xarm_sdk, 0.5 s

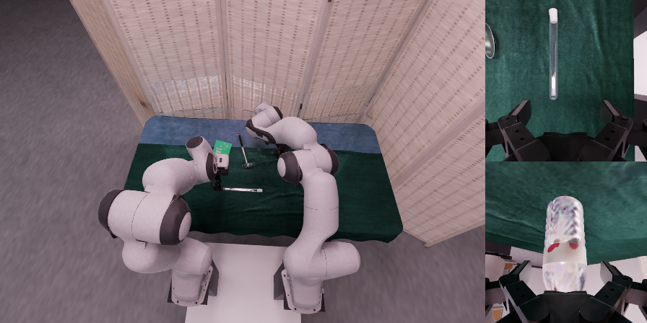R 546 -217 126, -57 -59 -57, 71 -70 1, 85. L 378 141 152, 0 -26 -97, -100 0 0, 85. Camera -191 6 1254, 53 3 -85, 5 -100 0
right.set_servo_cartesian([545.8, -217.1, 125.8, 179.4, 55.0, 45.0])
right.set_gripper_position(850)
left.set_servo_cartesian([378.0, 140.7, 152.1, 179.8, -14.8, -90.0])
left.set_gripper_position(849)

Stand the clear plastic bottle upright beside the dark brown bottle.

right.set_servo_cartesian([564.0, -198.9, 143.1, 180.1, 55.2, 45.2])
left.set_servo_cartesian([378.0, 140.7, 152.1, 179.9, -14.9, -90.1])
